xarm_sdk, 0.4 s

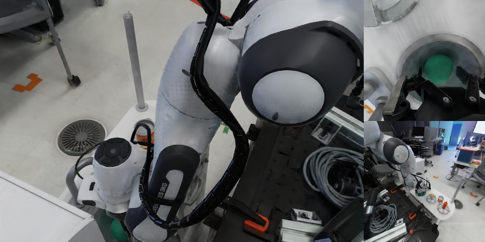R 583 179 -22, 7 4 -100, -93 35 -5, 77. Camera 275 418 820, 31 -58 -76, -88 -48 0
arm.set_servo_cartesian([582.5, 178.5, -22.3, -177.2, 3.5, -110.4])
arm.set_gripper_position(746)

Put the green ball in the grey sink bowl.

arm.set_servo_cartesian([581.0, 177.7, -7.9, -177.1, 3.3, -110.4])
arm.set_gripper_position(741)
